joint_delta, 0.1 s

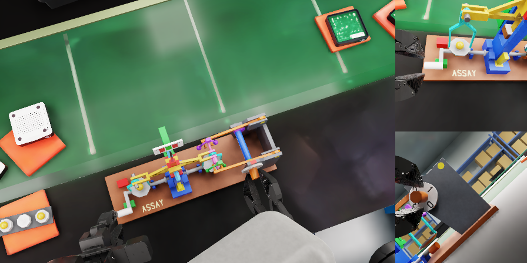R joints 31 -32 39 -107 -149 -7 57, 294 -162 111, 100 1 1, 0 69 -72, 35. L joints -38 76 -86 -145 6 57 -4, 302 200 76, 45 -25 -86, -89 -1 -46, 26. Camera 153 38 1142, 28 -9 -96, -32 -95 0

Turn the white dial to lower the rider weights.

R505499502500502502506501 L500500500500500500500501
